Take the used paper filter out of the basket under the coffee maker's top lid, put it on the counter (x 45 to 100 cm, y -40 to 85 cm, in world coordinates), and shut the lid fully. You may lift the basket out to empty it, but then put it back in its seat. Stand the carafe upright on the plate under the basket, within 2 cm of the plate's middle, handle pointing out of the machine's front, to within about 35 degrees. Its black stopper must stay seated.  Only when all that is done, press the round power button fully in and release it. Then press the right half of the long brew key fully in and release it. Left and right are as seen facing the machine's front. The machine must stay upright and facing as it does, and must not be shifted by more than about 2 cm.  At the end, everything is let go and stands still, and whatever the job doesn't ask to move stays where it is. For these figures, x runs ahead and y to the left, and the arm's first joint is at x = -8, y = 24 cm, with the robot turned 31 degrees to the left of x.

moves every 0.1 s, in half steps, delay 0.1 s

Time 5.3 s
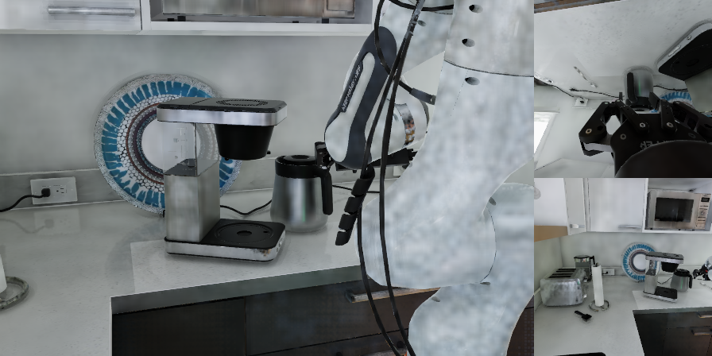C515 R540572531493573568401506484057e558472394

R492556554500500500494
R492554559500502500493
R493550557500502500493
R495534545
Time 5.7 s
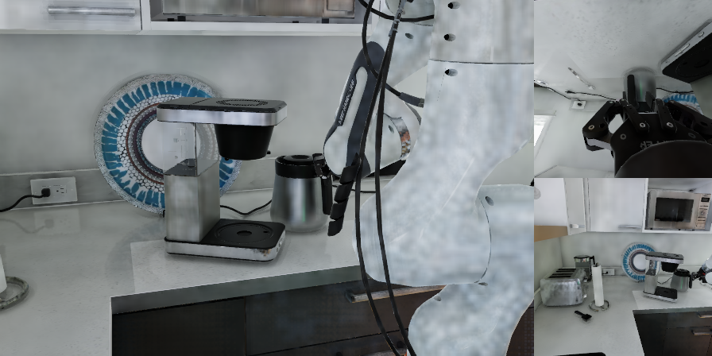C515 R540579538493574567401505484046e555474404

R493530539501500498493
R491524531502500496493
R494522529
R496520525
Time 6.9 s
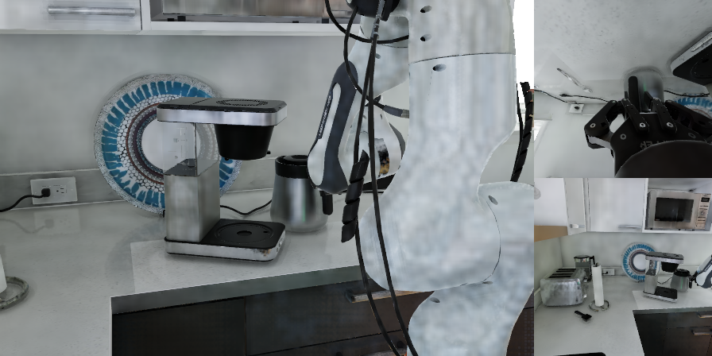C515 R538588548493574567401505485039e551479419

hold
hold
hold
hold
R503510508
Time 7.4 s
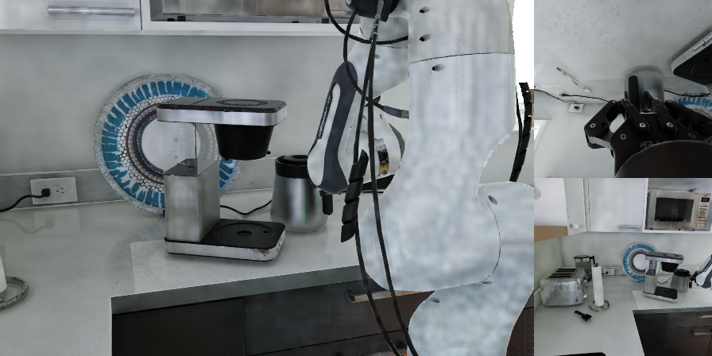C515 R538588548493573568401505485039e550479419

R500520518
R498528526
R498534530
R498534535
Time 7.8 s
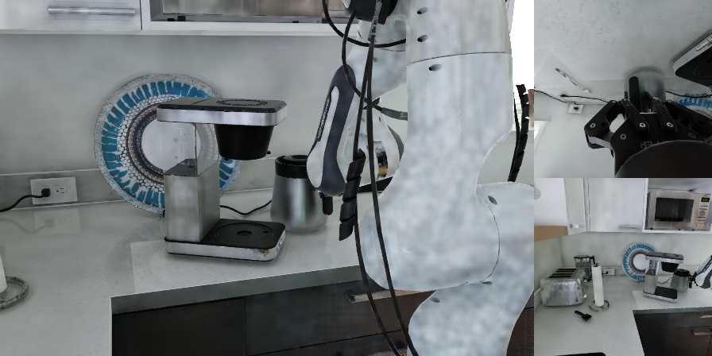C515 R538590550493574567401505485039e550480422

R498534535
R508524533500498500500
R519516530502496501500
R531506527503494499500
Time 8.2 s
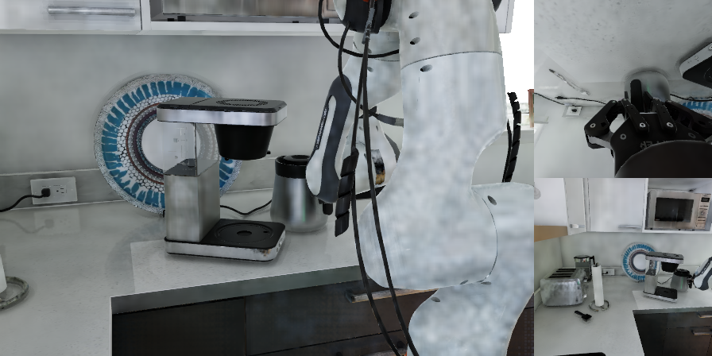C515 R538595554493574567401505484039e550484427

R541502525503494499500
R548500529504496497500
R551500533
R552500538505504498500
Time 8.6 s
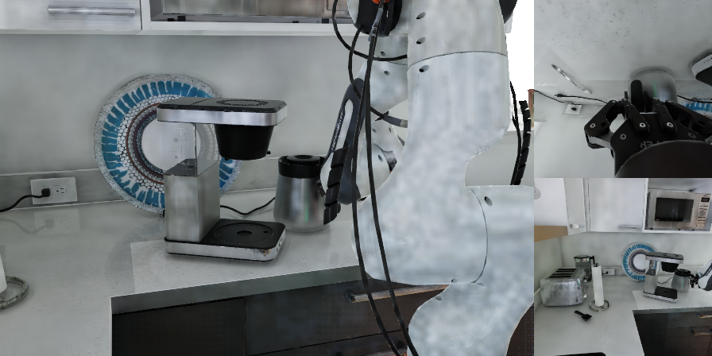C515 R544595558492573568402507481039e555485431

R552502540505508498500
R547502540505510498500
R541504539505510498500
R534502535504512497500
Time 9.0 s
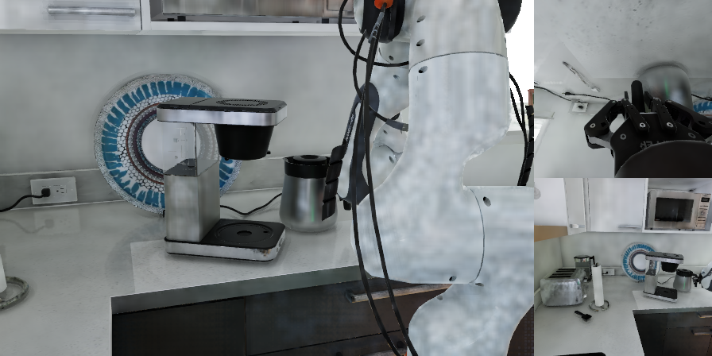C515 R552595563495571570402508485039e557487434

R521502524504508497500
R516502522504508497500
R515500519504506497500
R518500518504506497500
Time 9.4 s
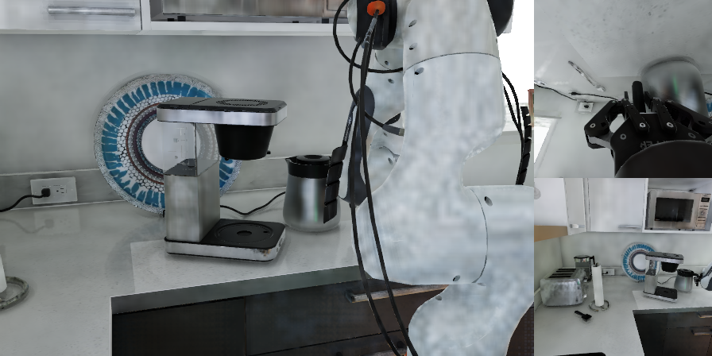C515 R556596566499570571401509490039e556489436

R518500518502506496500
R519500516502506496500
R519500516502506496500
R515500514502506496500
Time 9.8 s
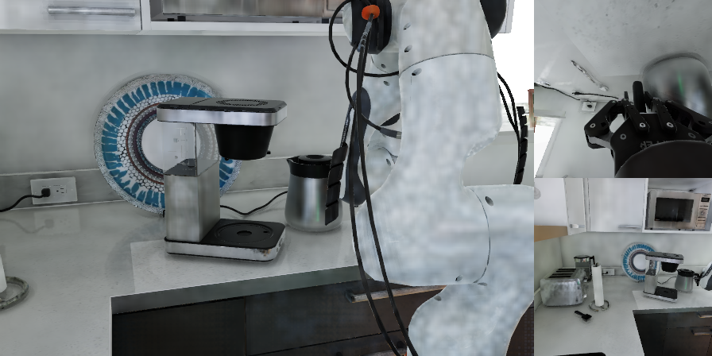C515 R558596569501569572401509493039e554490437

R512500511
R507500508
R506500505
R505498503
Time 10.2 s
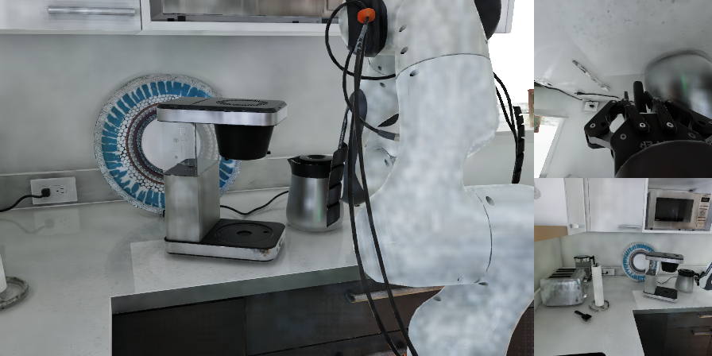C515 R559596570503569572400509495039e553491438

R505498503
R504498502
R504498502
hold
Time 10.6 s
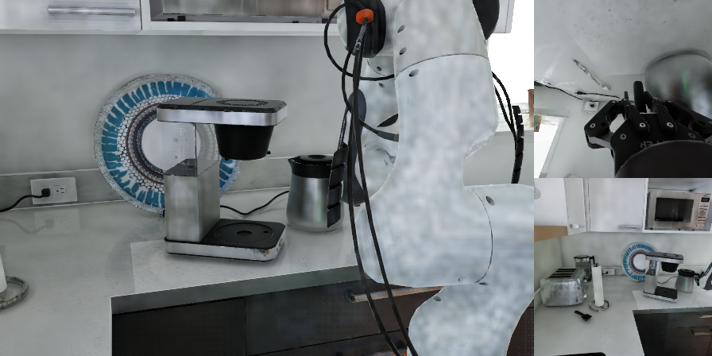C515 R560596570503569572401509495039e553491438

hold
hold
hold
R496498500501512498493
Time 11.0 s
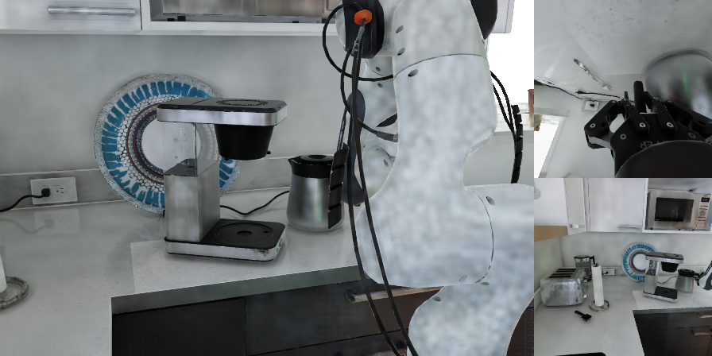C515 R560596570504569573401510495039e551491438

R489498499503524499493
R484498496503520499495
R477504493500512500500
R489510490497504501467
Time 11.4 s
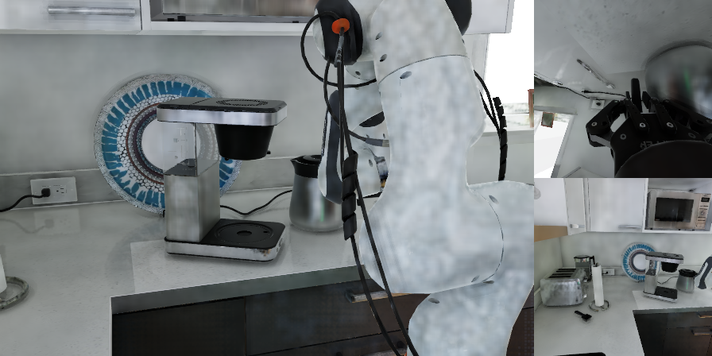C515 R560594571511567573401511504032e544492438

R504510488497502501467
R507508490496502503471
R505508489496502503480
R501508489496502503482
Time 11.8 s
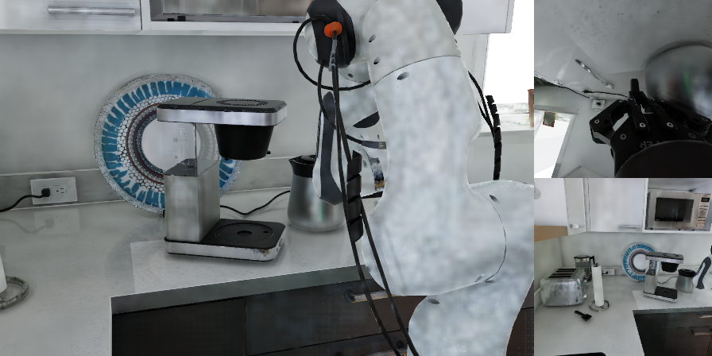C515 R558594571512567574401511506018e541493438

R498508490496500503482
R498508490496500503482
R498508490
R498508490
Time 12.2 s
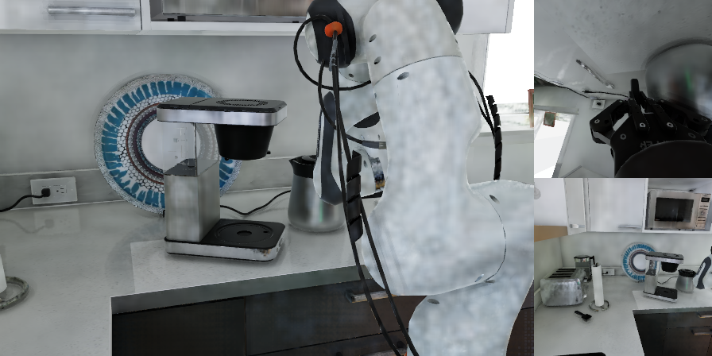C515 R559594571512567574401511506018e541493438

R498508490
R498508490
R497486489498500504490
R496466487502500505490
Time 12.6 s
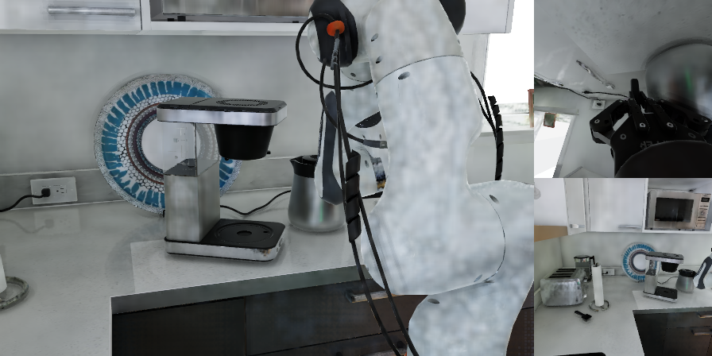C515 R559594571511567573401510506018e542492438

R495450470504500506490
R495434457507498508490
R493426438508496506490
R491420426511494505490
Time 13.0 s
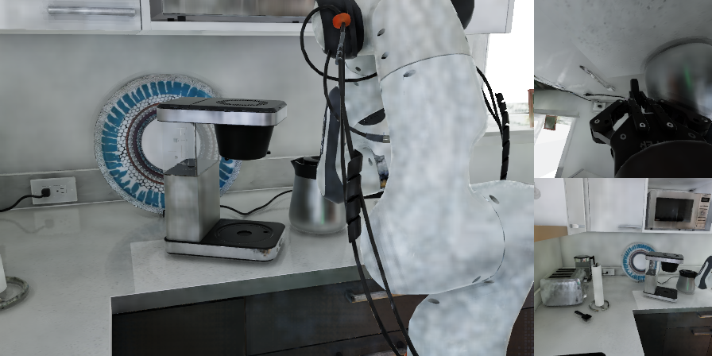C515 R559594566510569572401509506018e544489434

R490418432512494504490
R489416429514490503490
R490414427517488502490
R493414434519488503490
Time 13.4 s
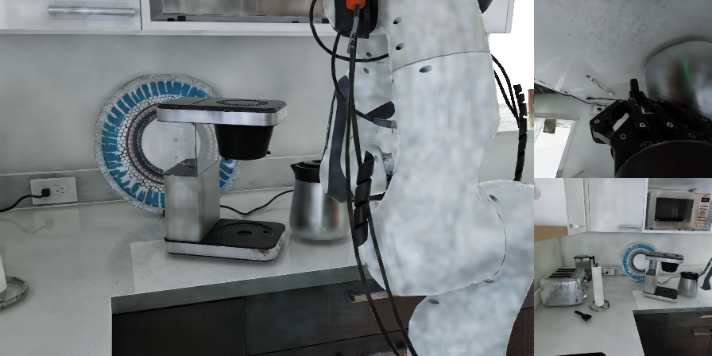C515 R559593554508571570400508504018e546484427

R497416431519486503490
R496416433521482504490
R498416438521482504490
R503418463522488505490
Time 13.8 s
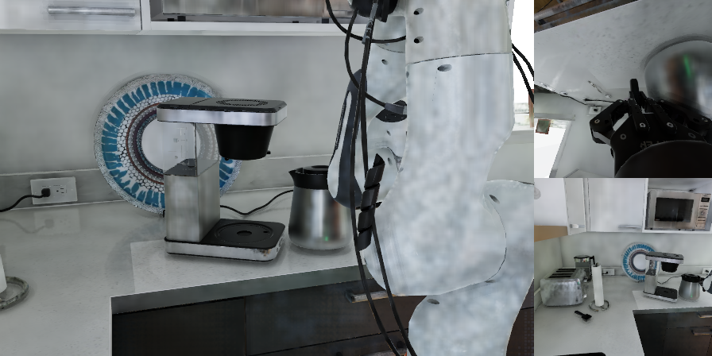C515 R558593538502572569400508495018e551478417

R506418476521492506490
R505418487521492506490
R504418493522494505490
R505420498523496507490
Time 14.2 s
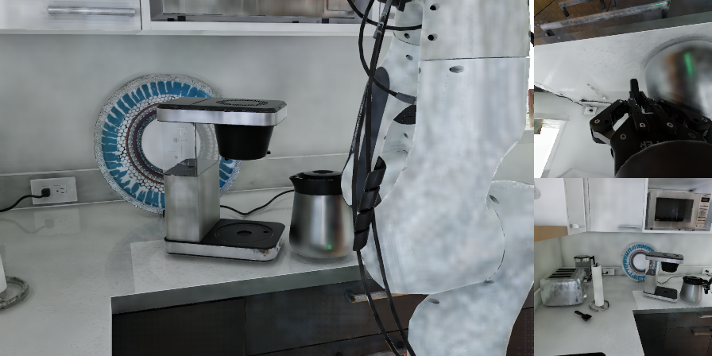C515 R558593529498573569401508488018e556476410

R504418506523496507490
R505418512524496506490
R508418515523498507490
R507420517523500507490
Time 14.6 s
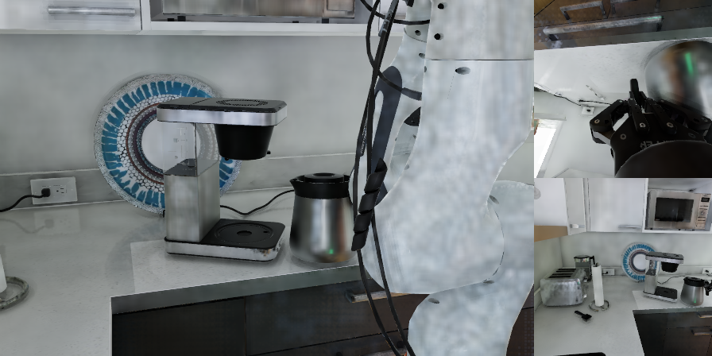C515 R557593524495573568402508484018e558475407

R506420519523500507490
R506420523523500507490
R506418528523500507490
R508418533523502507490
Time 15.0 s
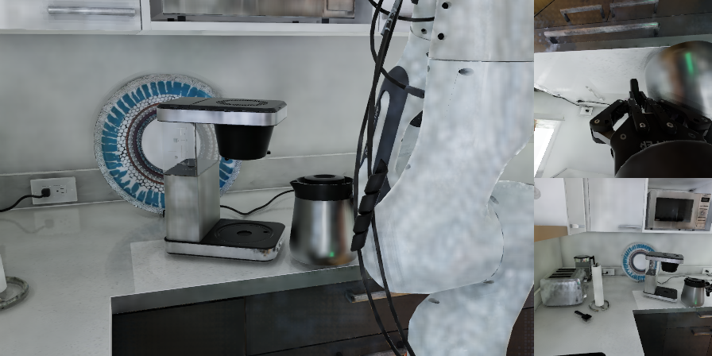C515 R557593521493573568402508482018e560474405

R508418538523504507490
R507420539523504507490
R509420540523504507490
R509420540523504507490
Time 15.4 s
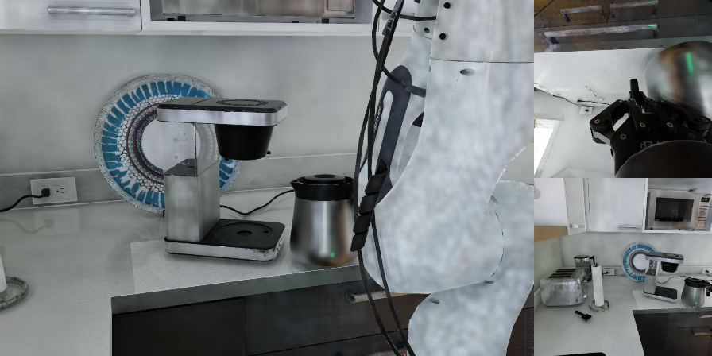C515 R557592520493572569402508482018e560474404

R509432536520504506490
R506452528512504504490
R502474519505502503490
R499492511
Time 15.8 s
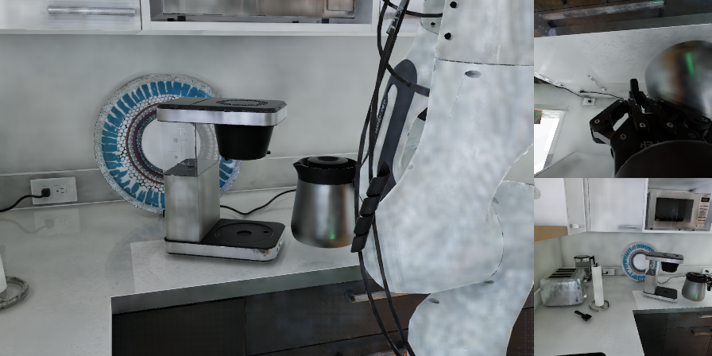C515 R558583524492566575402506484018e562473401

R497506505
R495510502
R495510502
R497510501
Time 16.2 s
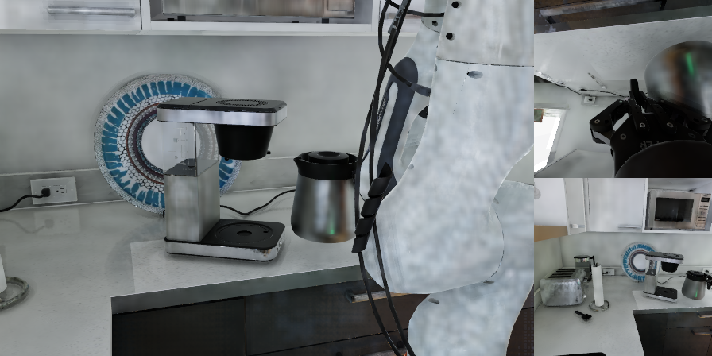C515 R558581525492565576401506485018e562473401

R500510500
R502508501
R504506502
R501502503
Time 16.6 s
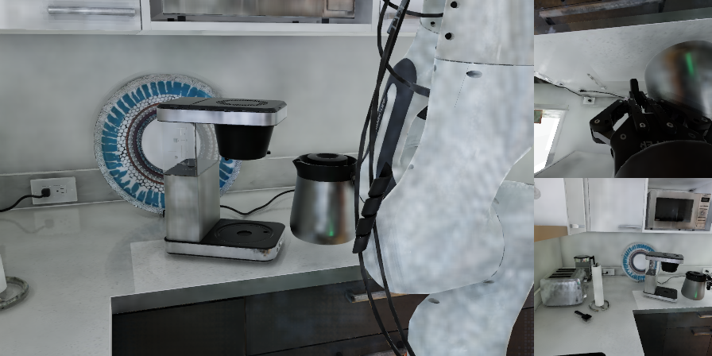C515 R558582525492565575401506484018e562473401

hold
hold
hold
hold
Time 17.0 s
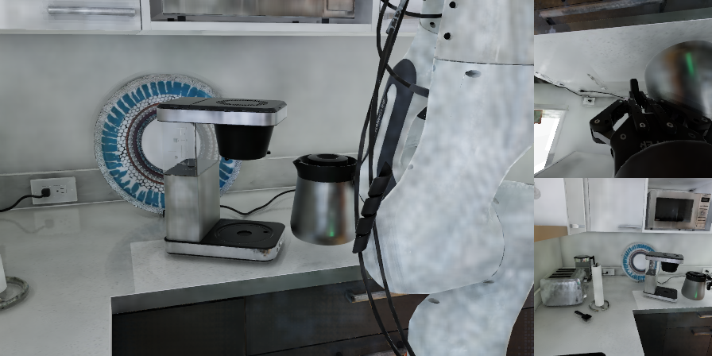C515 R558583525492566575401506484018e561474402

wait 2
R478500504
R456502507
R440504512
R431508512
R435514512
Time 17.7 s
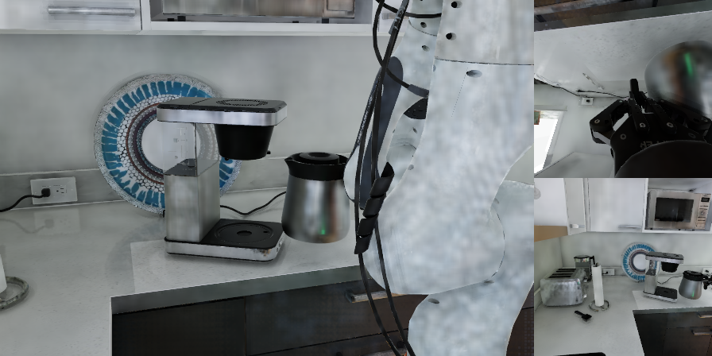C515 R552582526491566575401504485018e559474403

R442518513
R448518514
R450514515501500494490
R449510517503500495490
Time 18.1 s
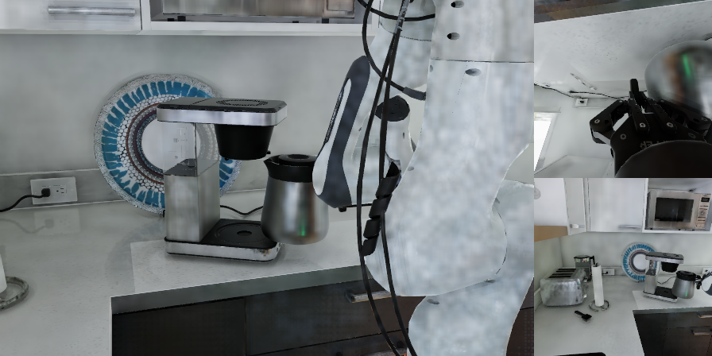C515 R541584528490566574401503484018e555474405

R448506518503500495490
R448504518503500495490
R449504517504500493490
R449504517504500493490
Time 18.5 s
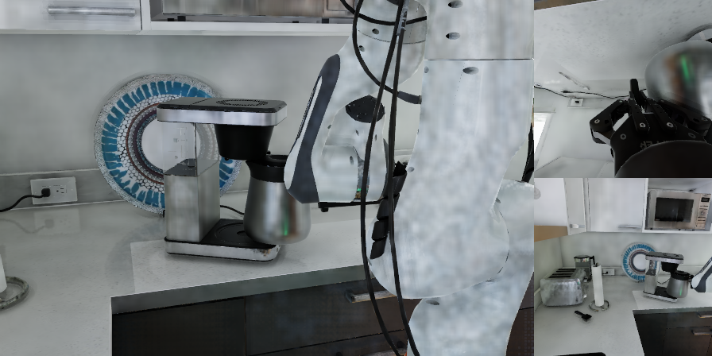C515 R530585530490566575401503484018e550475408

R449506517502500492490
R453506517501500494490
R462506517501500494490
R472506515501500494490
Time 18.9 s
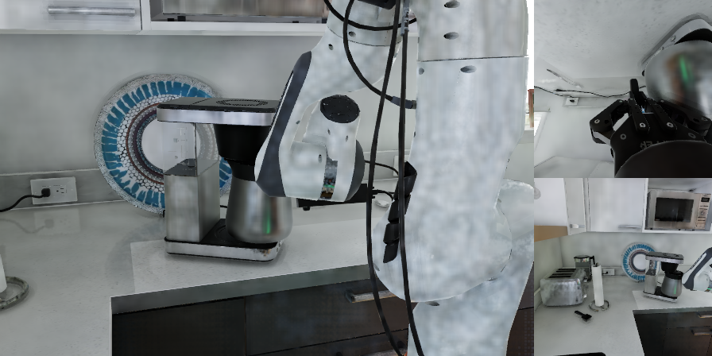C515 R520585532490565575401503484018e545476410

R490506511501502494490
R495506509499502493490
R499506506499502493490
R496506507499500493490
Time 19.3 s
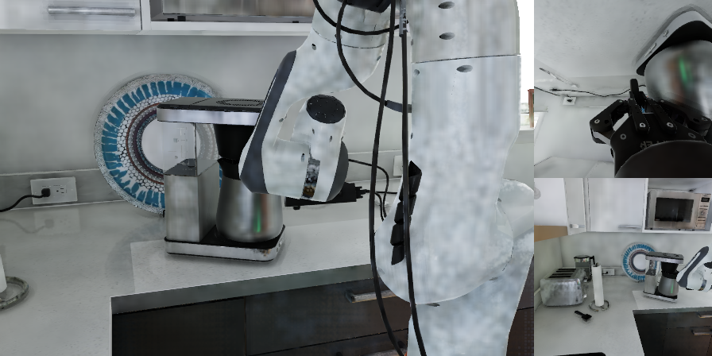C515 R515585533490565575401503484018e542477411

R495508506499500493490
R495508504501500494490
R495508504501500494490
R500508504499500493490
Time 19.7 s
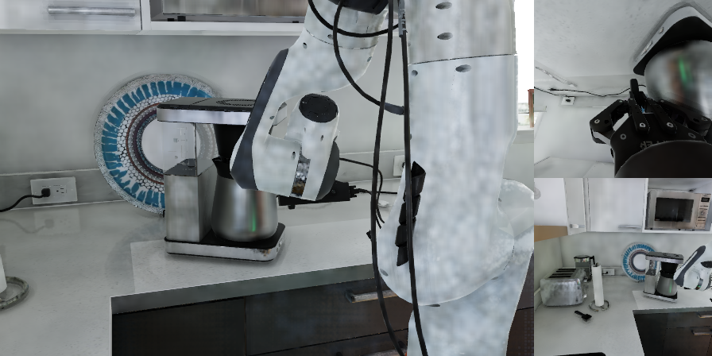C515 R512585534490565575401503484018e540478411

R507508504499500493490
R512506504499500493490
R513506502501500494515
R511506501501500494515
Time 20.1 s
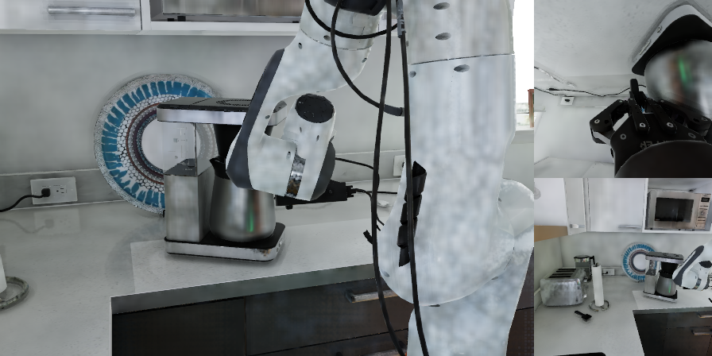C515 R511585534490565575401504484018e539478412

R511506501501500494515
R514516494497500492508
R514526485496498491500
R509526487496498494500
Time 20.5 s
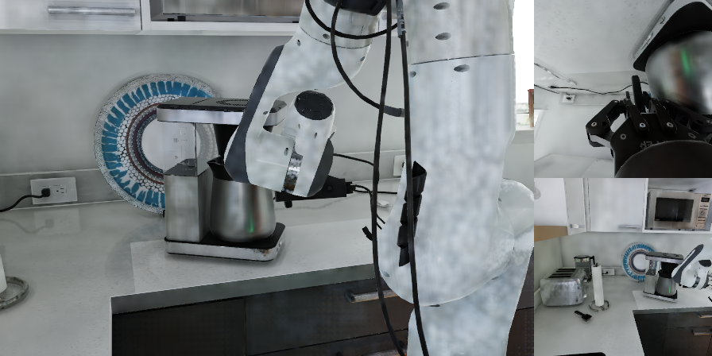C515 R512582536491564576401504485033e539478412

R506524488496498494500
R507522490
R508514493
R506508496
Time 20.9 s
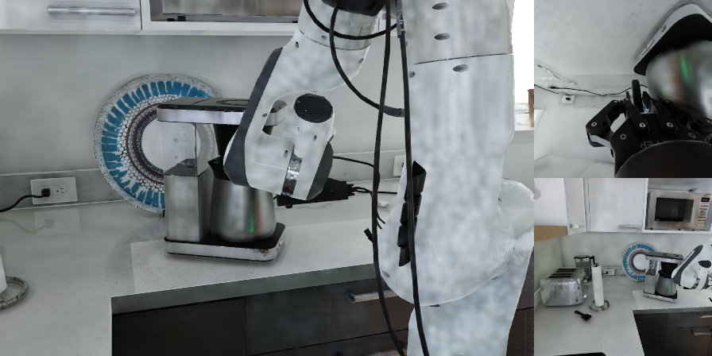C515 R512585534492565575401506484033e539478412

R503500499
hold
R502496501
R499496502
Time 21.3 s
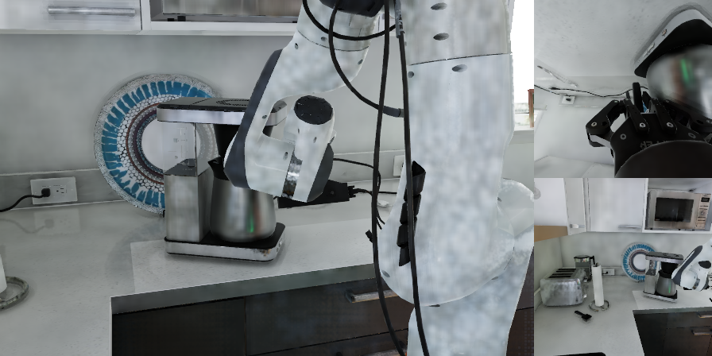C515 R513586534493566575401507484033e539478412

hold
hold
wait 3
R505482482500490500500
R507464463500482500500
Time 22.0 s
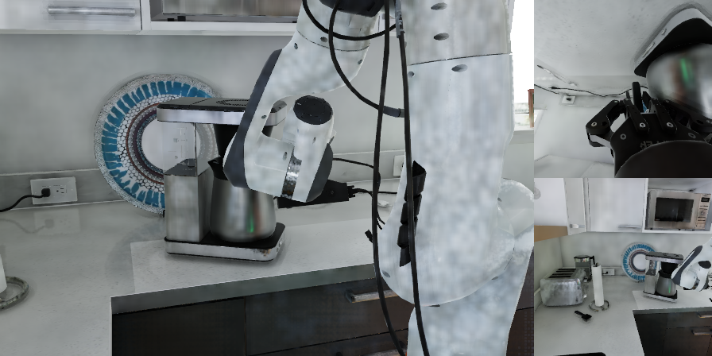C515 R513586534492566575402507484033e539478412

R513450444499474502500
R519438427498470504500
R535432419495474506489
R545430415492478507489
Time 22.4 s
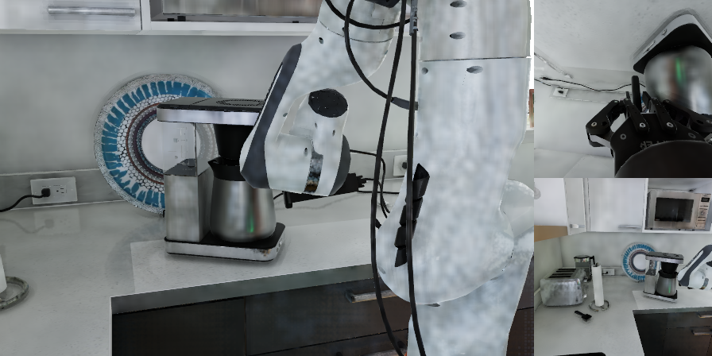C515 R513580532486564576404510474033e545476408

R565420421492484507470
R579414428493488505478
R560436443494492504480
R536460456495492502489
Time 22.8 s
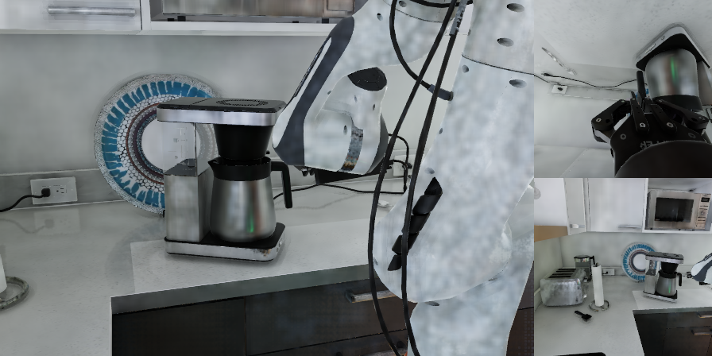C515 R523568524479564574406507467006e561472392

R511486465496494500500
R499502475496494498500
R497508483495496497500
R500508487495496497500
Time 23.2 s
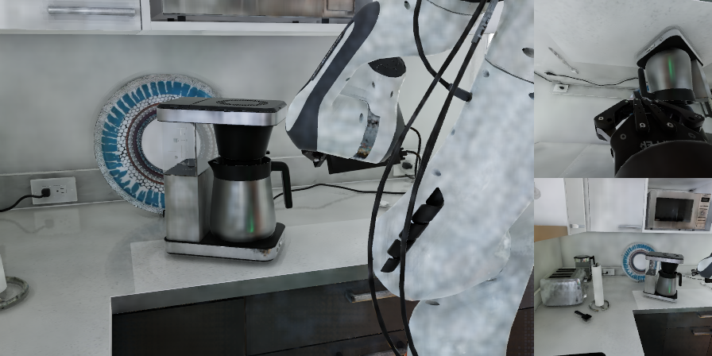C515 R526564520477564573406506466000e567472383

R501502489
R502498492
R500496496
R499498497
